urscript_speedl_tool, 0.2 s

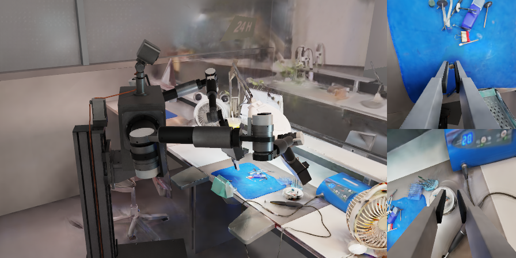R 470 755 1420, 46 79 40, 35 25 -90, 16. L 215 801 1643, 30 95 6, 40 -6 -91, 8. Base. Camera 861, 0 34 94, 100 0 0

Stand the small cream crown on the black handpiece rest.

speedl(in_tool([0.000, 0.000, 0.000, 0.00, 0.00, 0.00]), a=5) # right
rq_move(204) # right
speedl(in_tool([0.241, -0.273, 0.052, 0.20, 0.05, -0.27]), a=5) # left
rq_move(244) # left
set_base([0.000, 0.000, -0.01])
